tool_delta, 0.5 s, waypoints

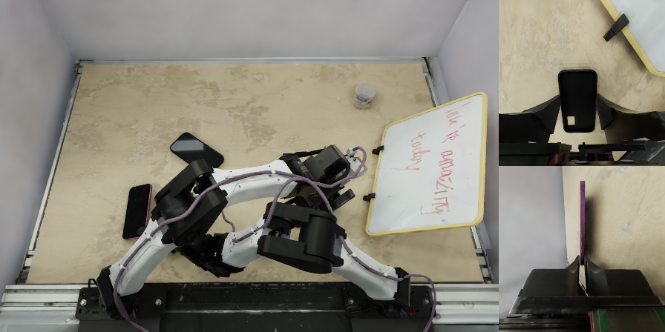R -260 925 325, -74 33 59, 41 91 0, 8. L 182 934 417, 47 84 27, 50 0 -87, 75. Camera 957, 0 88 48, 100 0 0

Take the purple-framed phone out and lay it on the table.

R500500500500500500492 L504505499500502499483
